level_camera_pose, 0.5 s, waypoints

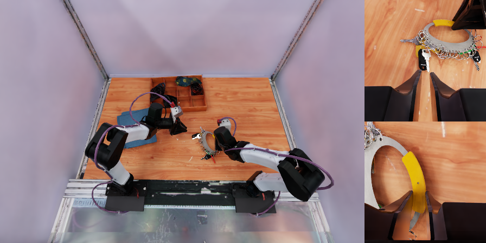R 182 916 408, -11 71 70, 99 3 12, 18. L 2 845 456, 93 33 17, 25 -22 -94, 13. Camera 944, -1 86 51, 100 1 0
R545729352489571570599503512018 L501711364593533517525478406013

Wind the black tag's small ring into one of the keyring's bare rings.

R546730352492572569599500512015 L501711364593534517525478406014
